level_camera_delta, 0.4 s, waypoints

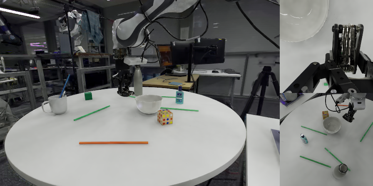R -88 171 715, 0 100 0, -61 0 -79, 43. Camera 299, 0 24 97, 100 2 0

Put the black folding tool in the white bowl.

R613499534500499500460
